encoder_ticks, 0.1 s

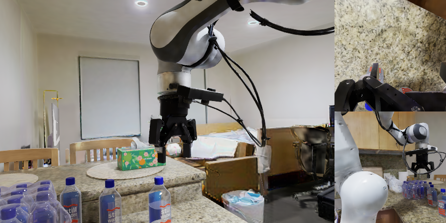R joints 0 -26 0 -135 2 109 -1, 411 8 266, -3 3 -100, -1 100 3, 88. Camera 25 405 381, 72 -70 2, -69 -72 -3
2050,1753,2042,509,2070,3285,2041,88

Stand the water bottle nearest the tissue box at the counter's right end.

2037,1859,2025,594,2053,3309,2013,88
